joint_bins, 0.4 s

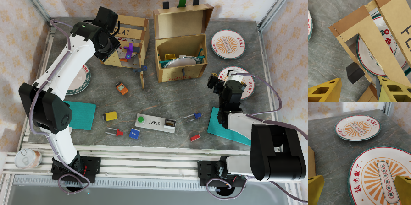R joints 1 89 24 38 14 10, 385 -331 79, 87 -22 -45, -27 -96 -5, 94. L joints -16 117 110 -62 -14 -65, 460 183 168, 40 11 -91, 71 -66 24, 45. Camera 10 -29 844, 32 2 -95, 3 -100 -1

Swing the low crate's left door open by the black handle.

128 128 128 128 128 128 255 128 129 129 129 129 128 124
